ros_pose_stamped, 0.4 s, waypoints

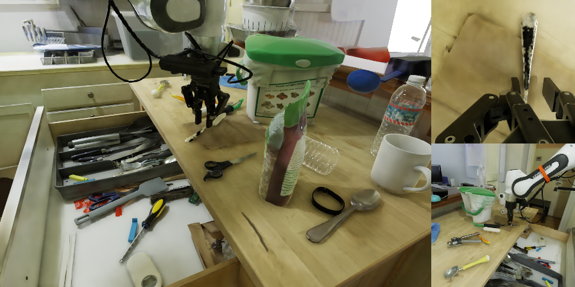R 595 -125 30, 0 -1 -100, -26 96 -1, 33. Camera 190 -602 307, 60 64 -48, 74 -67 5
pose: {position: {x: 0.5948, y: -0.1247, z: 0.0304}, orientation: {x: 0.132, y: -0.991, z: 0.003, w: 0.002}}
gripper: {position: 0.0333}

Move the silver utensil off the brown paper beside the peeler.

pose: {position: {x: 0.5998, y: -0.1264, z: 0.0129}, orientation: {x: 0.136, y: -0.991, z: 0.002, w: 0.002}}
gripper: {position: 0.0328}
